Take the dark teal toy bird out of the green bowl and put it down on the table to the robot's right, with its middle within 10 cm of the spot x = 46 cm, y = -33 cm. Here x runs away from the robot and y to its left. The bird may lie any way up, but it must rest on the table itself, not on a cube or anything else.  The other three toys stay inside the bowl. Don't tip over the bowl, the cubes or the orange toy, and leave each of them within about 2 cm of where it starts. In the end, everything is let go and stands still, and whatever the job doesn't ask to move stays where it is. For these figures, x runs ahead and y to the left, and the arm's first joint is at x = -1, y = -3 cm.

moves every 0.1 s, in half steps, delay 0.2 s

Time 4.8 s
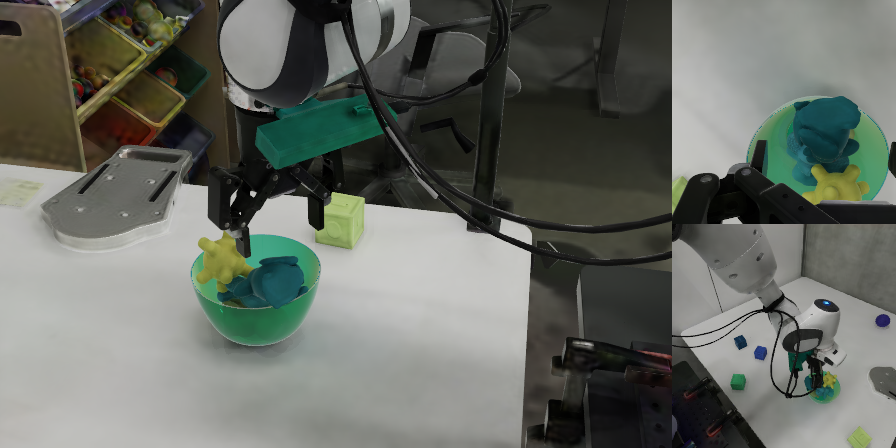C532 R488626445501600501418501443088e554479393

R494498502
hold
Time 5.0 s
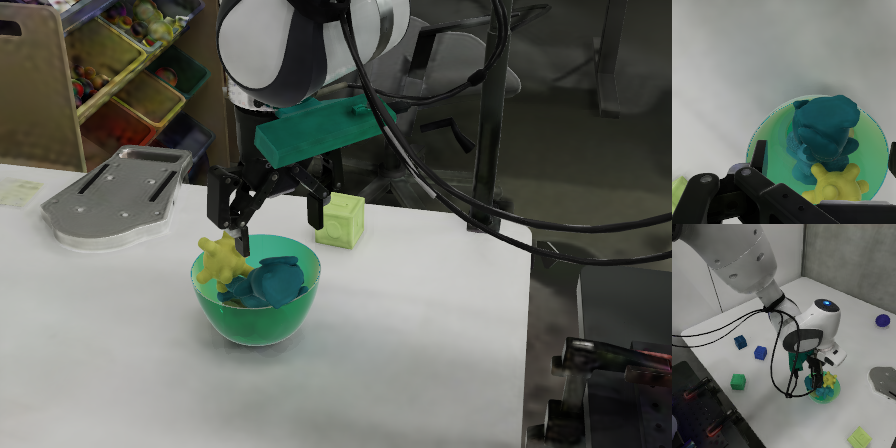C532 R488625445501600501417501444088e554480393

hold
hold
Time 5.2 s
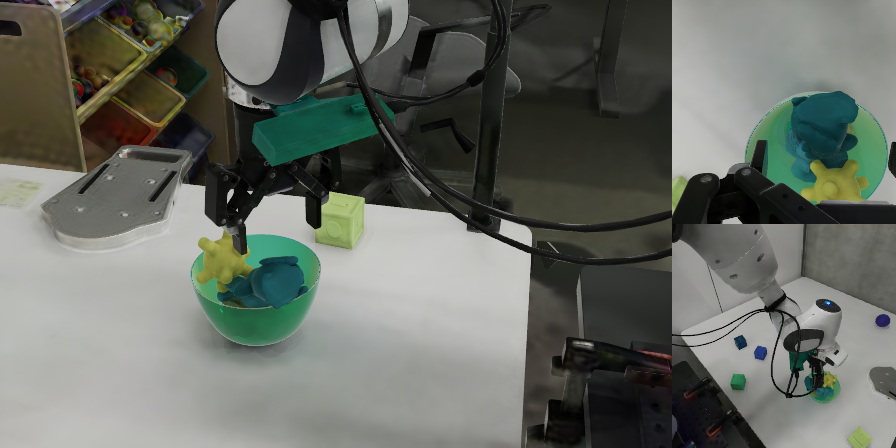C532 R487625446500600500417500445088e554480394

hold
hold
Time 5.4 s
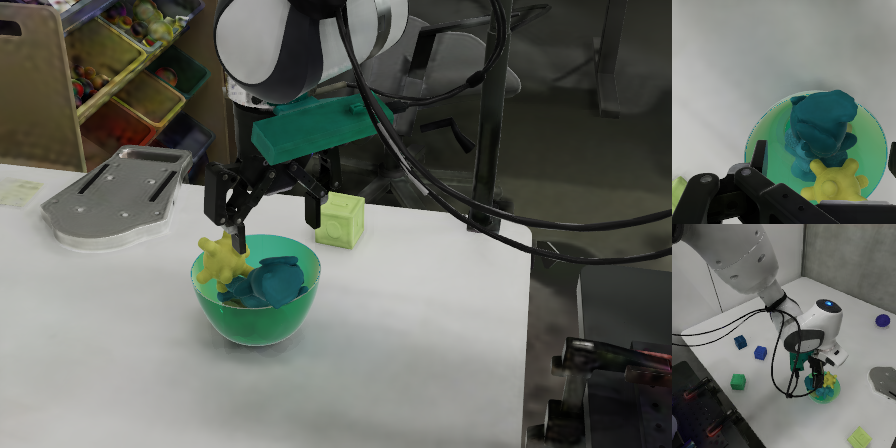C532 R487625446500600500416500445088e554480394

hold
hold
hold
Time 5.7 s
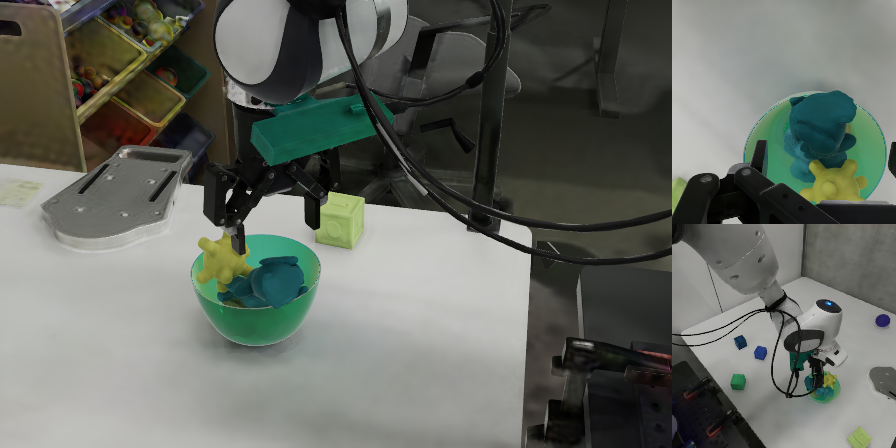C532 R487625446500600500416500445088e554480394

R498530504500496500500
R495558507500492500500
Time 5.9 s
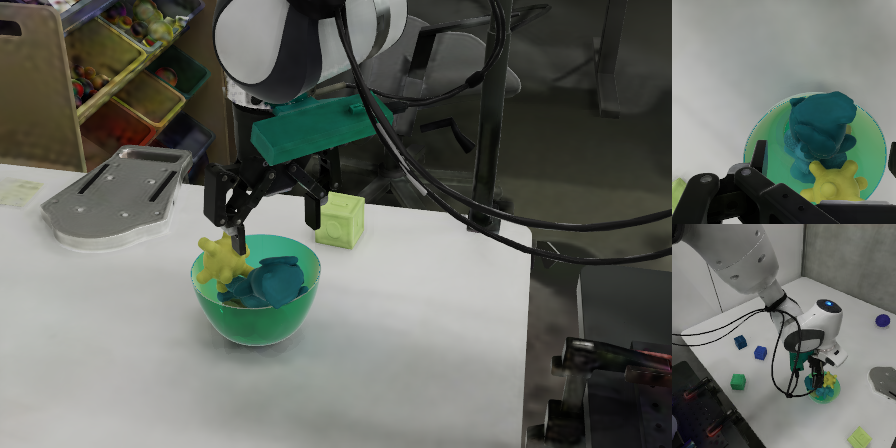C532 R487625446500600499416500445088e554480394

R494570508501492502500
R491578511503494503500
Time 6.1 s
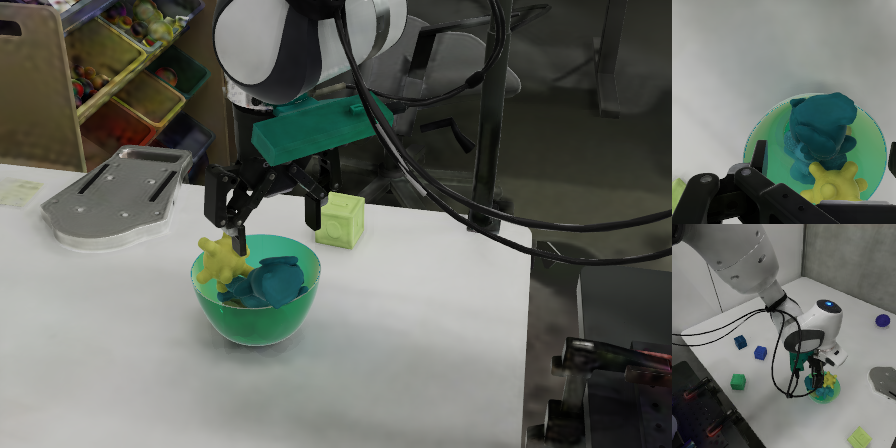C532 R487626445501600499417500444088e554481394

R489580512
R488560510
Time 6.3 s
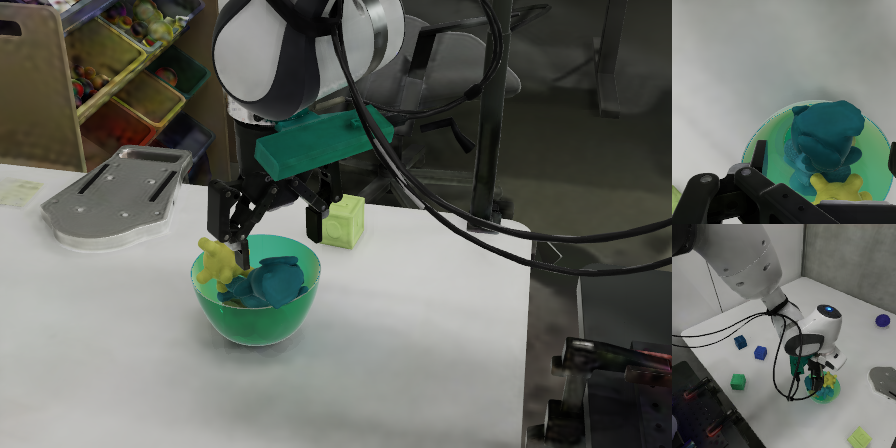C532 R488631445501600498418500442088e552483396

R488540510
R488518510
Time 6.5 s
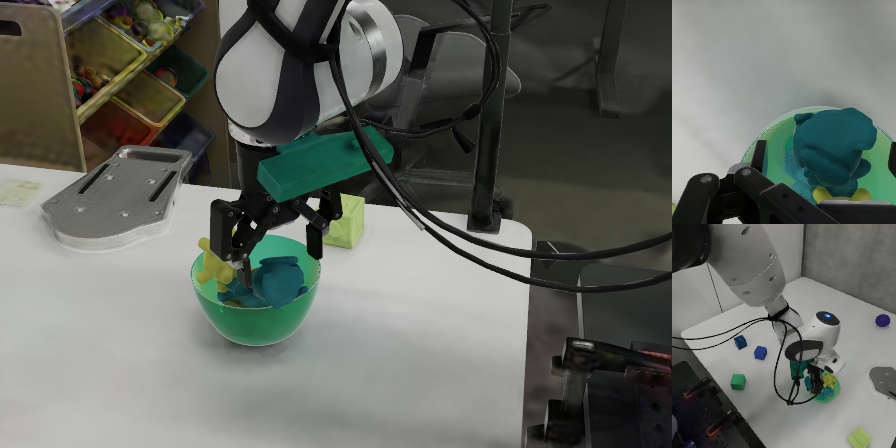C532 R488637445502600498419500442088e549486398

R488506507
R491500508
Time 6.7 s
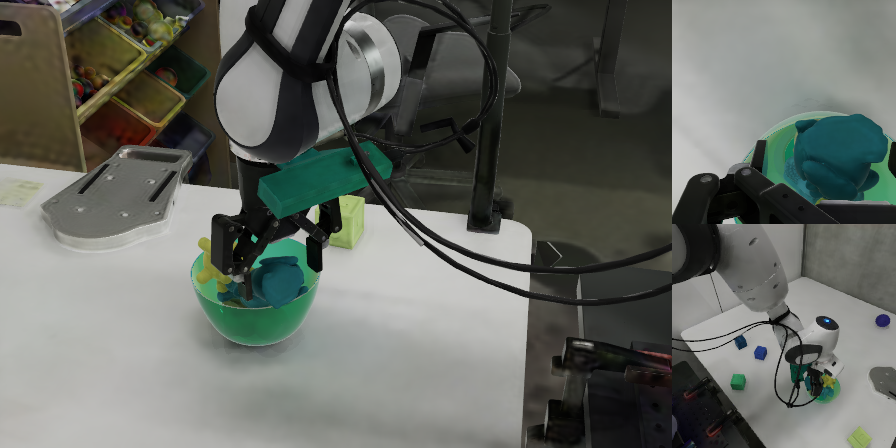C532 R488640446502600498419500442088e548489399

R492500506
R494500505
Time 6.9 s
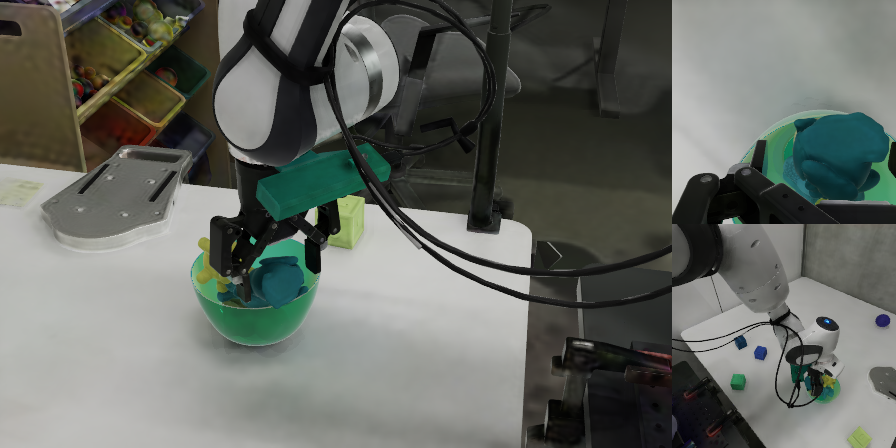C532 R487640446502600498419500442088e548489399

R494500505
R497502503503500503460
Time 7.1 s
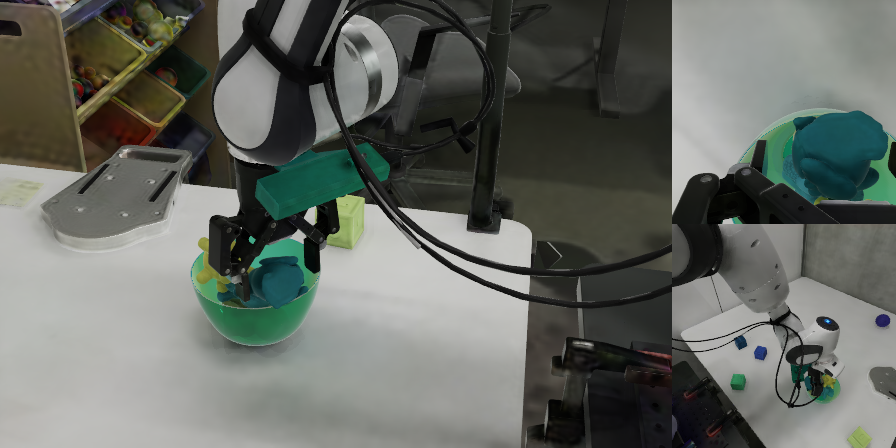C532 R487640446501600498419500442088e548489399

R500502500501500502460
R502502499502500499460
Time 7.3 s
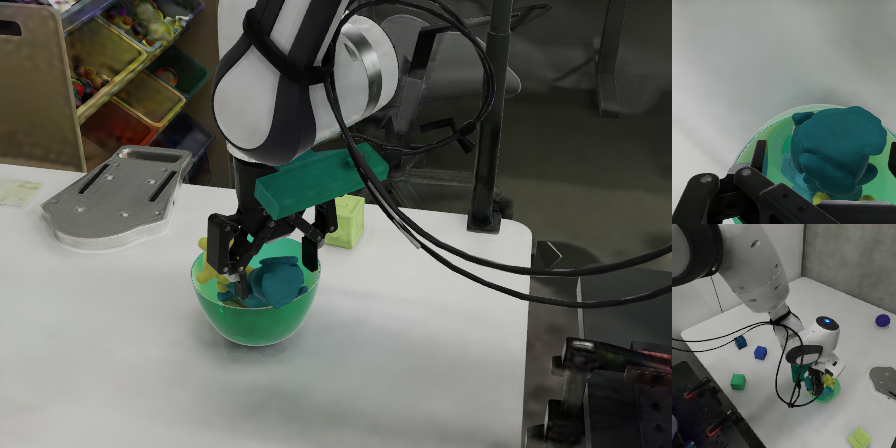C532 R486640446500600499419500442087e547489399

R503502497502500499460
R502500499500500500460
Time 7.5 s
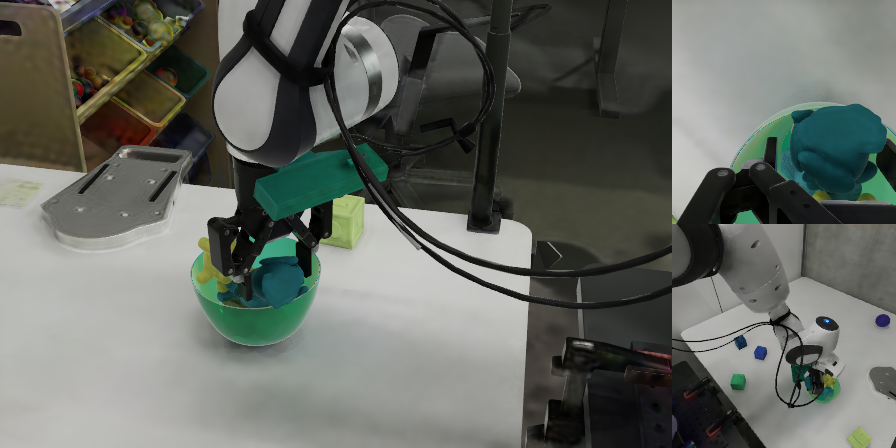C532 R486640447500600499419500442069e547490399

R502498499500500500460
R503498500500500500460
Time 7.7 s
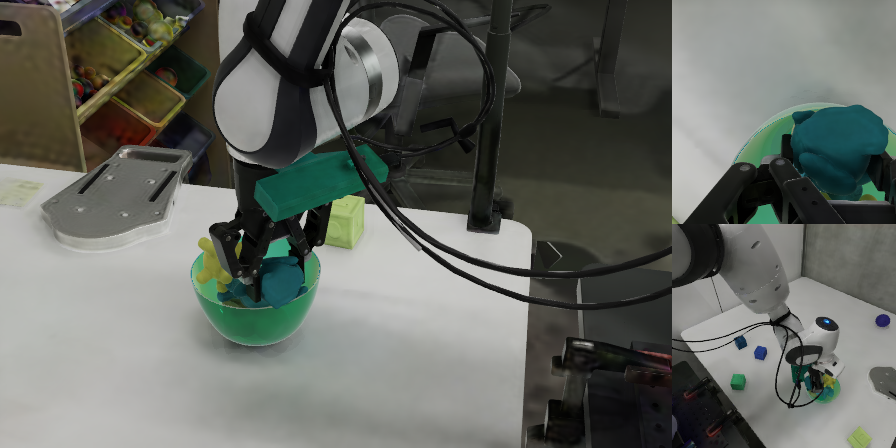C532 R486641447500600499419500442053e547490399

R503498500502500499460
R504500499502500499460
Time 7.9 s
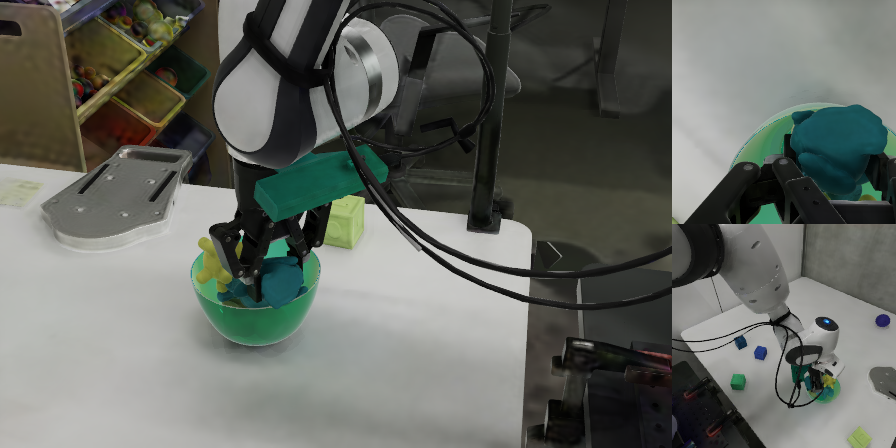C532 R486641447500600499419500442051e547490399

R504500499
R503498500
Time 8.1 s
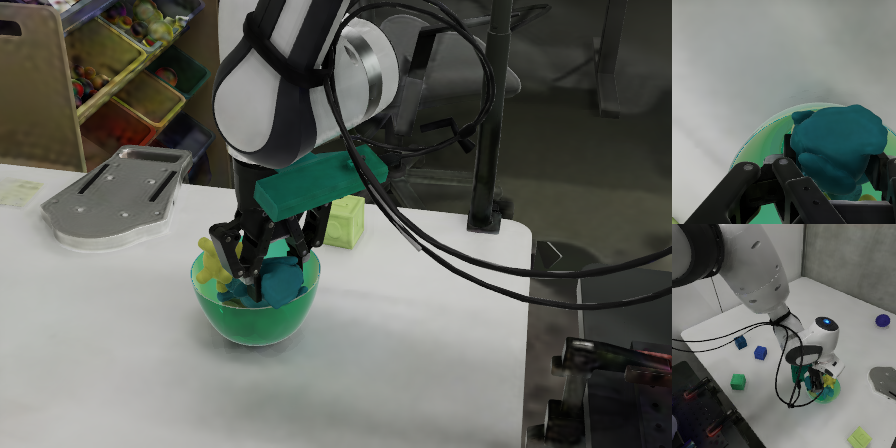C532 R486641447500600499419500441051e547490399

R503498500
hold
R503484500
R503470500
R503434500
R503402497
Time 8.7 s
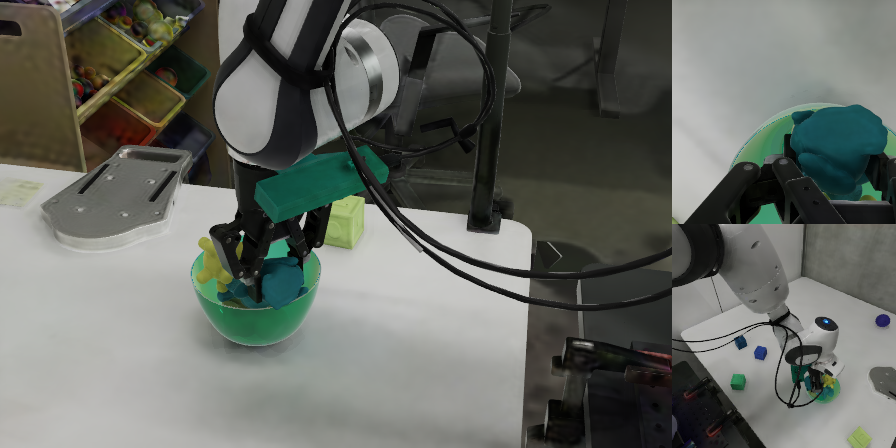C532 R486640447500600500419500441051e547489399

R505380496
R509372492
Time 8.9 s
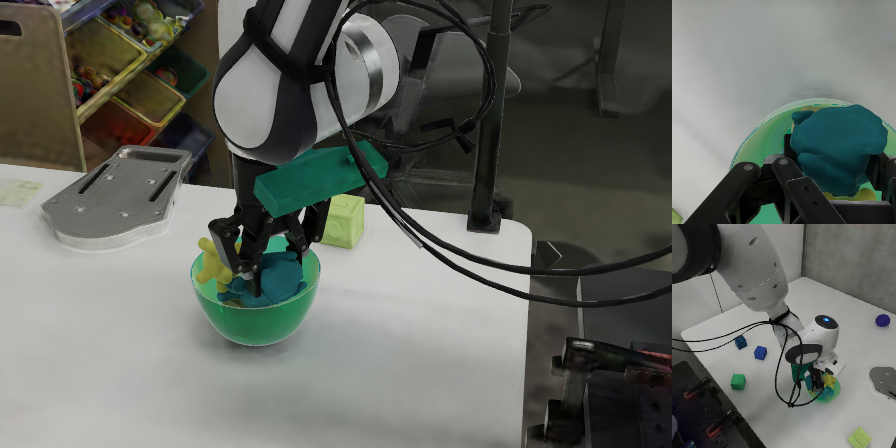C532 R485638447499600501419500441051e548488398

R512402490
R517438489
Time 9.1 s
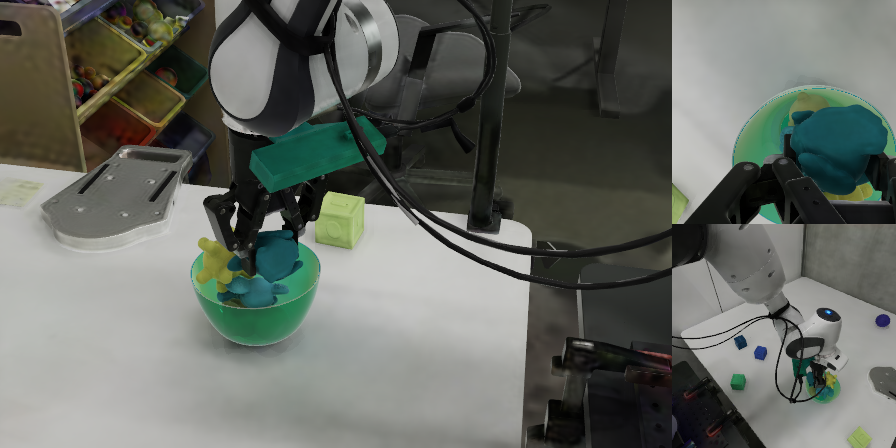C532 R484630448498600501419499441051e551484396

R518472490498502494490
R518490493498502494490
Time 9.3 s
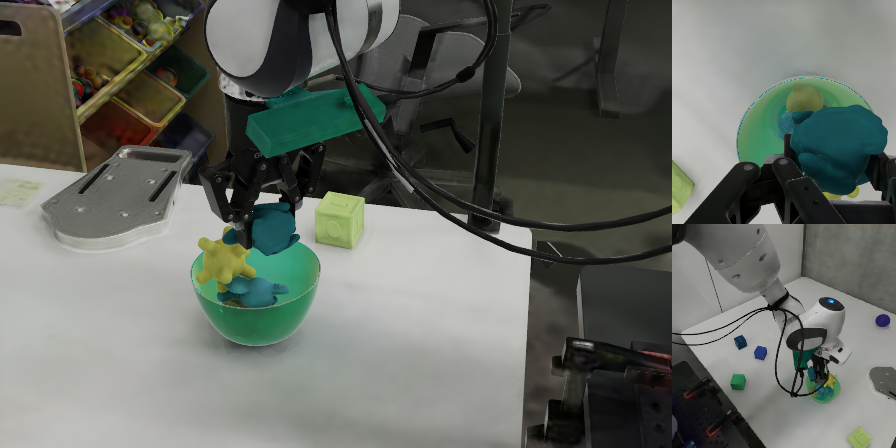C532 R484623448498600501419499441051e554480394

R515496496498500494490
R510494497
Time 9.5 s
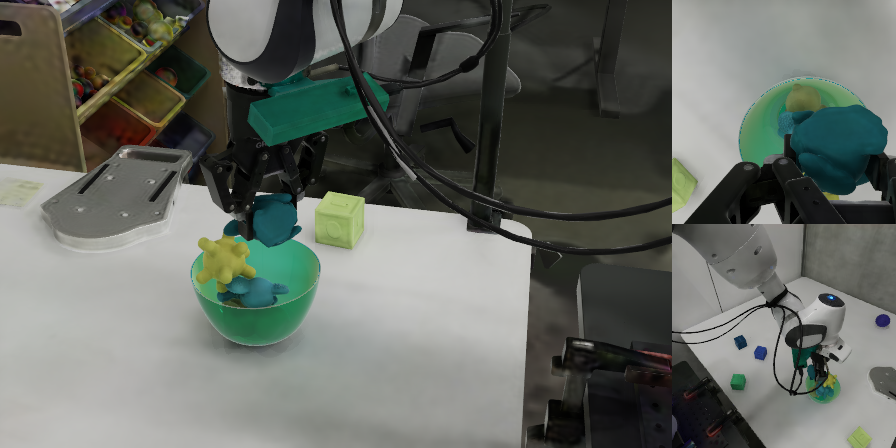C532 R485621447498600500419498442051e555478393

R506492498
R503490500
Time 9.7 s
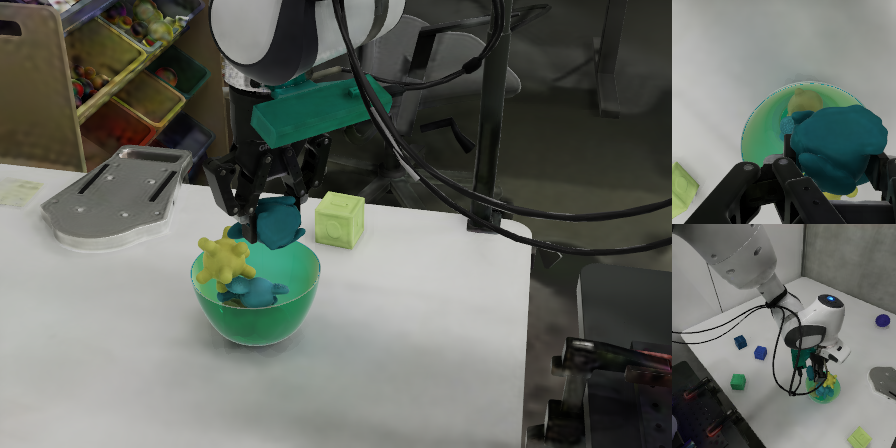C532 R486622447499600500419499442051e555478393

R500490503
R497494503
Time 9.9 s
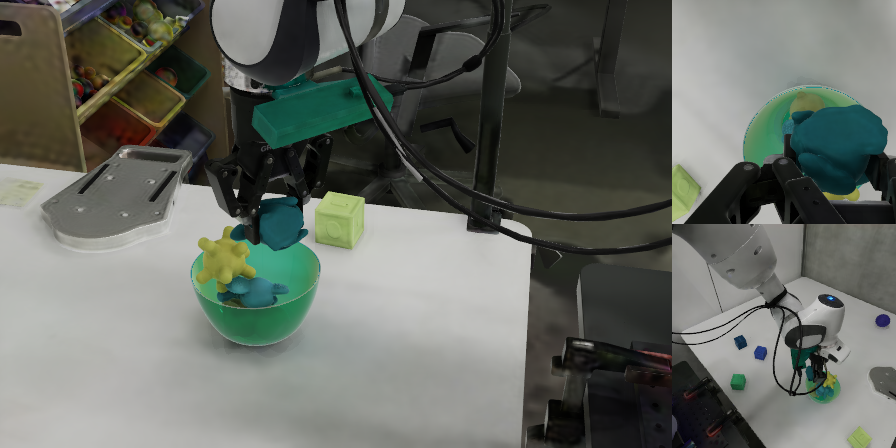C532 R486621446500600500419500441051e556478393

R497496503
hold
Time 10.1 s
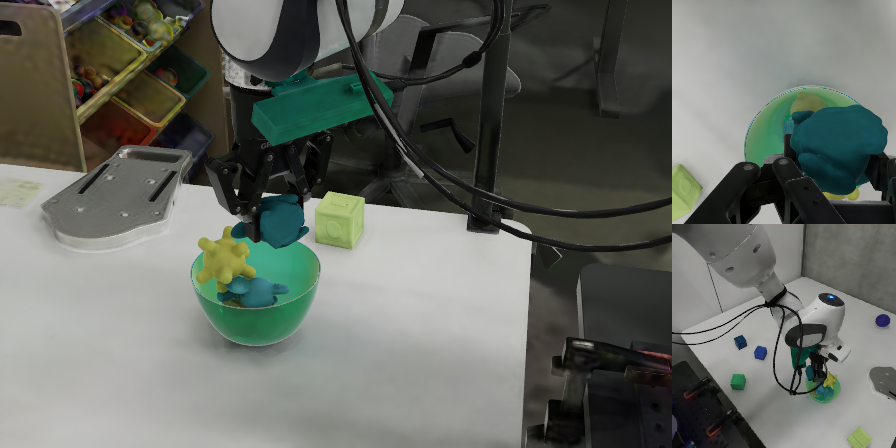C532 R486621446500600500419500442051e556478393

R498502501
R498504501
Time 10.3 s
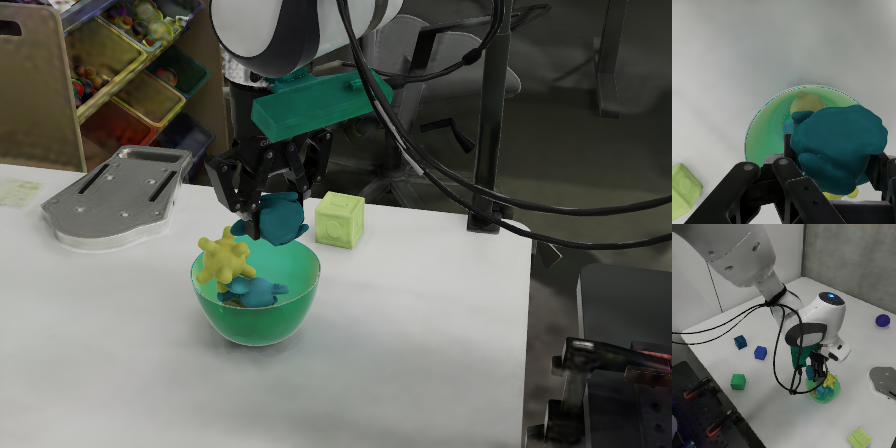C532 R486620446500600500419500442051e556477393

R498504501
R497504503
R498504501
R498504501
R498504501
R497504500
R511504507500492500490
R526504515500484500490
R549506527500468500490
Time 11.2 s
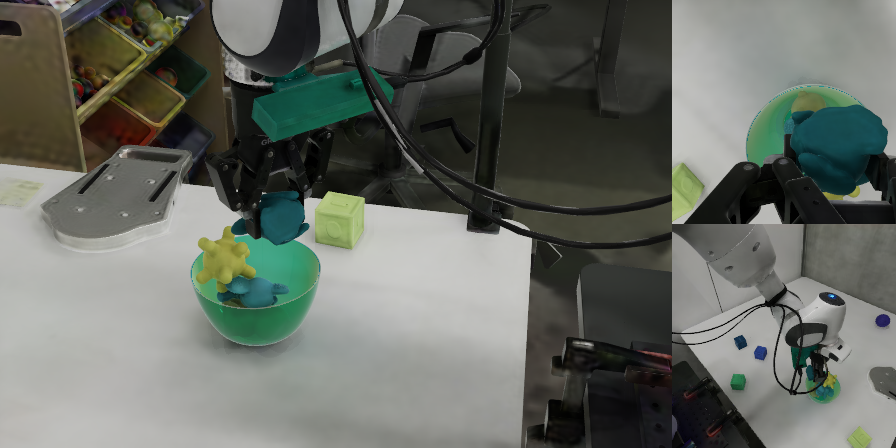C532 R487620447500600500419500442051e556477393

R569508536500458500490
R582512538498452501490
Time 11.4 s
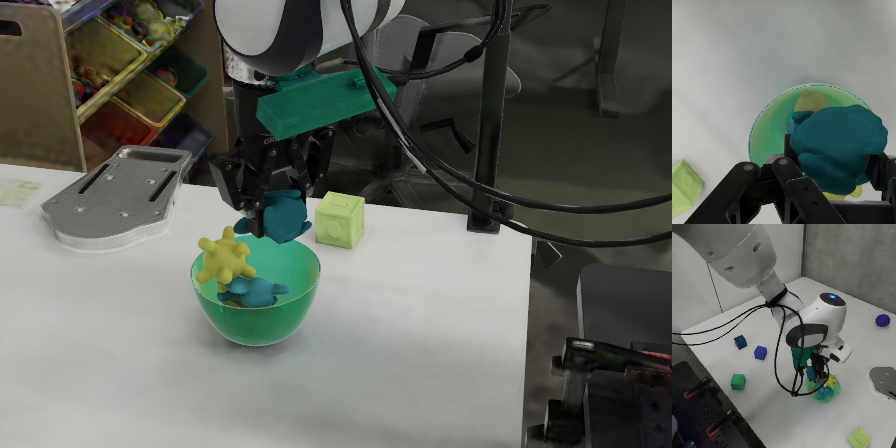C532 R488620448501600500421500439051e557477393

R586512537500448503490
R581516534501446504490
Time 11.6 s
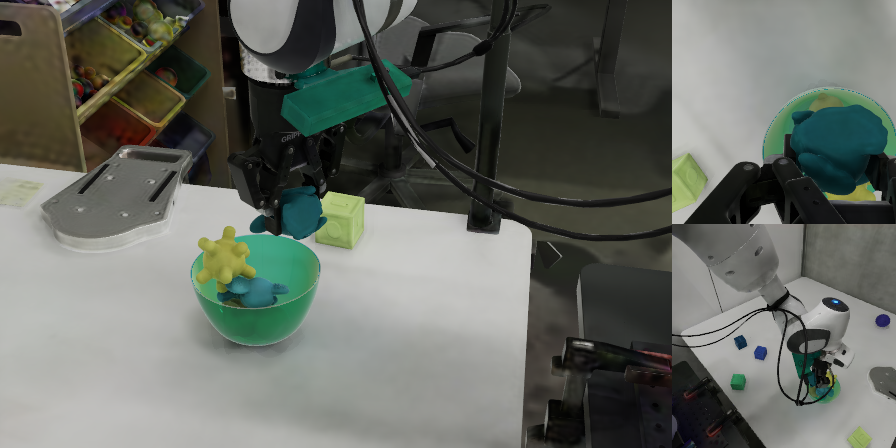C532 R493621451502600499428501431051e558477396

R578518531502446506490
R570530525502446506490
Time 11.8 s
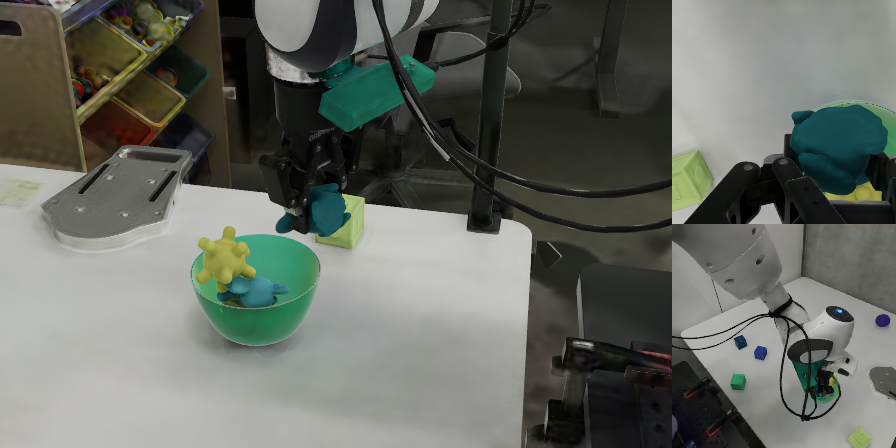C532 R499623455503600498437500423051e560477398

R566540523502446506490
R555556519502446506490
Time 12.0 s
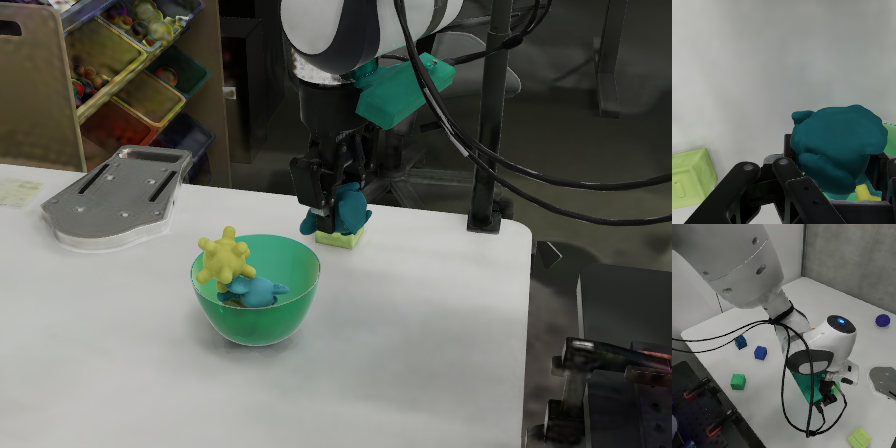C532 R505625458503600498447500415051e562477401

R547570518502444506490
R536586514502456506490
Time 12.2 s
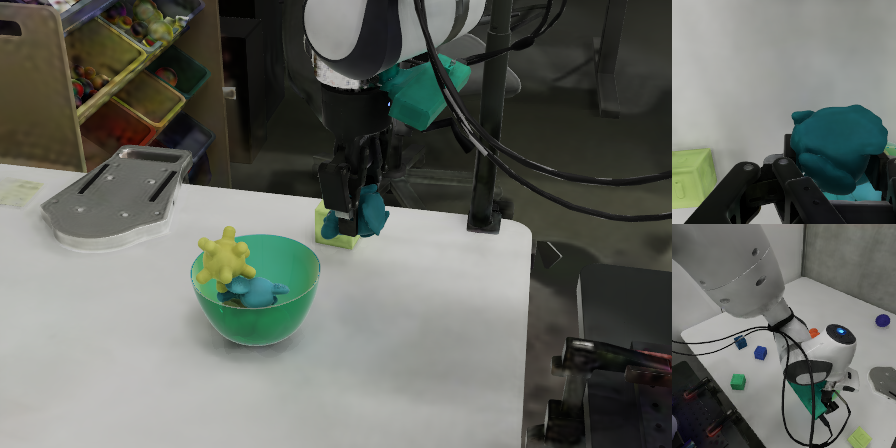C532 R511628460503600498459499409051e564478404

R526594512502466506490
R516588510504476505490
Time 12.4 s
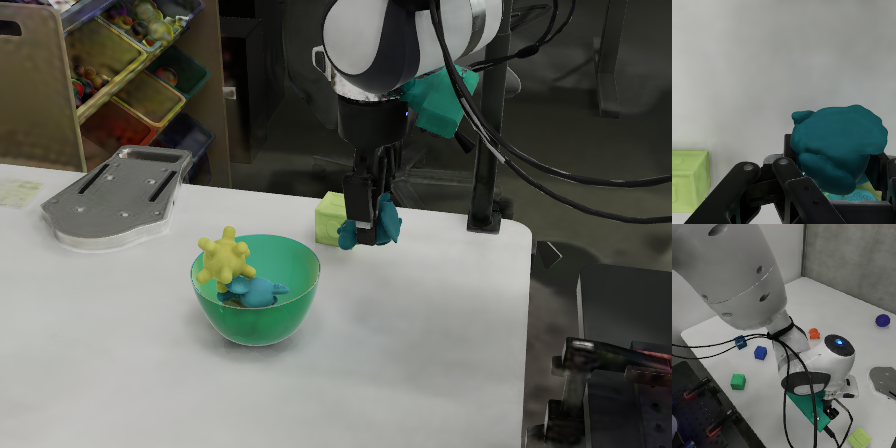C532 R515632462502600498471499404051e565480407

R505580509504484505490
R495566509504490505490
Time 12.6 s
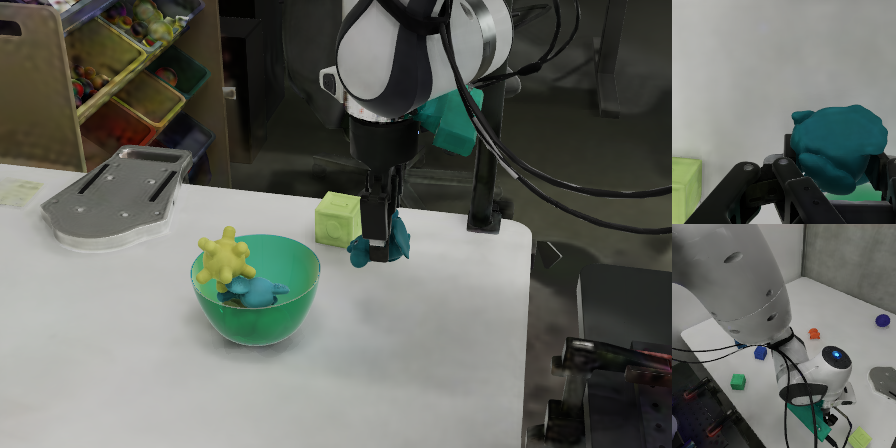C532 R517639462502600498478498402051e564483410

R491556511504494505490
R492546512504494505490
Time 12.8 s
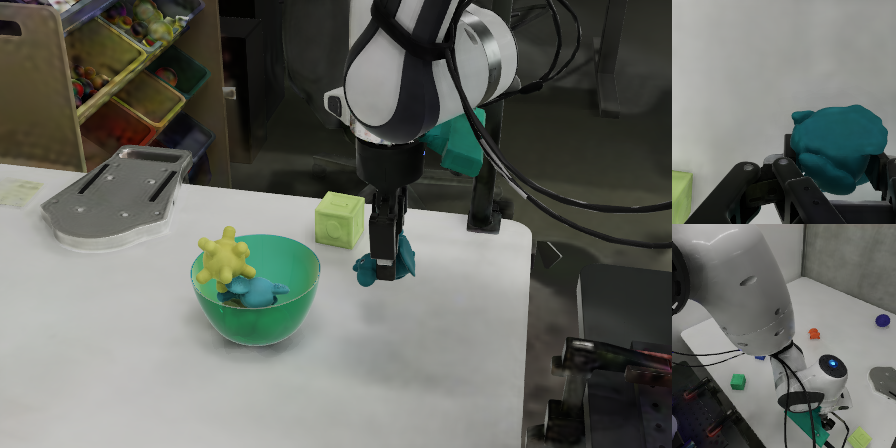C532 R519644462502600498481498402051e562487413

R495538512505496506490
R495530512505496506490
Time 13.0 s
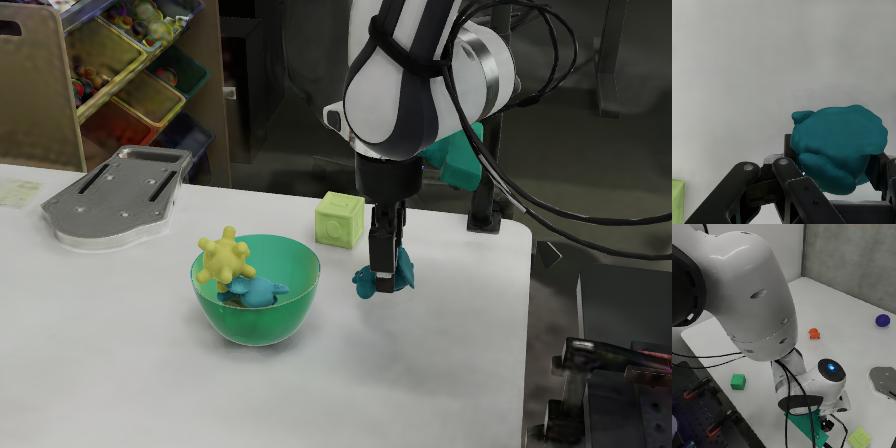C532 R518648462502600498482498402051e561490415

R496526511504496505490
R496524508504496505490
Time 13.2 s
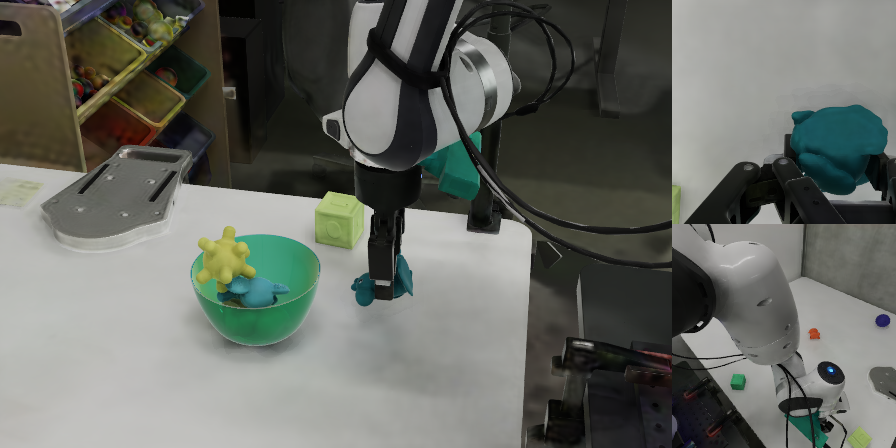C532 R518651462502600498482498402051e560492416

R495524509504496505490
R496524508504496505490
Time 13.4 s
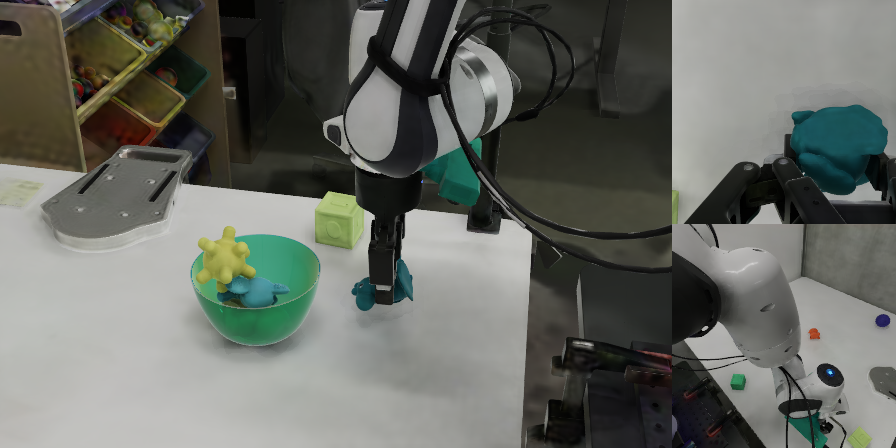C532 R518652462502600498482498402051e560493417

R496520508504496505490
R498514510504496505490
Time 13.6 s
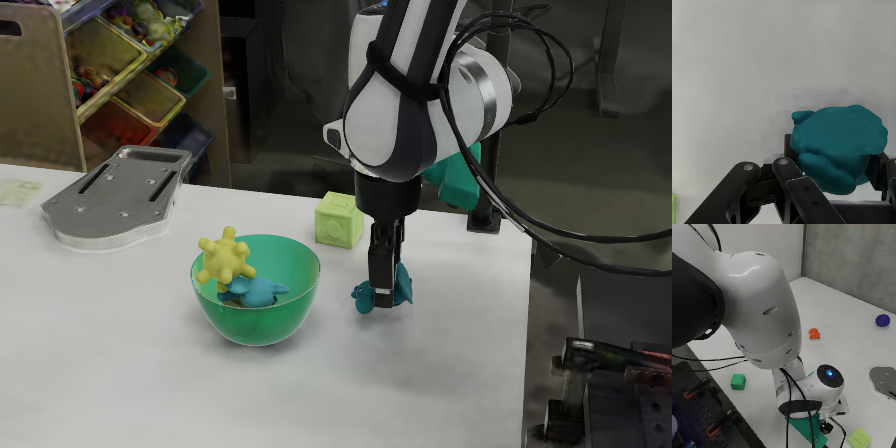C532 R518654462502600498482498402051e559494417

R498508510504496505490
R496504508504496505490
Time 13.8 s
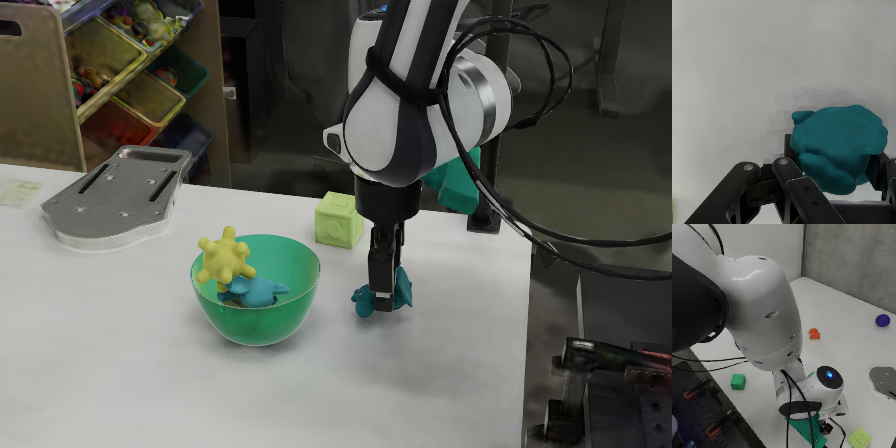C532 R518655462502600498482498402051e559495418

R496504508504496505490
R498504507504496505490
